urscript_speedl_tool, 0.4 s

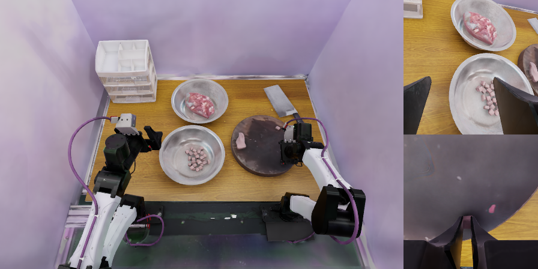R 362 908 389, -2 92 40, 100 1 5, 10. L -195 717 417, 24 25 94, 94 -30 -16, 86. Camera 965, 0 87 50, 100 0 0

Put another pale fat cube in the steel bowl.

speedl(in_tool([0.047, -0.124, -0.071, 0.07, 0.02, -0.15]), a=5) # right
rq_move(255) # right
speedl(in_tool([0.000, 0.000, 0.000, 0.00, 0.00, 0.00]), a=5) # left
rq_move(0) # left
